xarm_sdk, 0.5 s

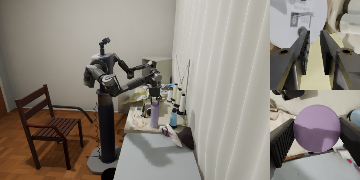R 551 -385 224, 7 37 -93, 98 -17 1, 54. L 623 416 104, 35 -61 -71, 36 -61 71, 15. Camera 531 -1772 849, -10 93 -34, 99 11 0
right.set_servo_cartesian([551.4, -385.3, 224.0, 179.6, -22.3, 80.2])
right.set_gripper_position(616)
left.set_servo_cartesian([623.2, 415.8, 104.2, 135.1, 0.1, 30.3])
left.set_gripper_position(165)

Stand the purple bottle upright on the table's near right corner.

right.set_servo_cartesian([550.4, -386.4, 238.9, 179.6, -22.2, 80.2])
right.set_gripper_position(524)
left.set_servo_cartesian([623.1, 415.8, 104.1, 135.1, 0.1, 30.3])
left.set_gripper_position(182)
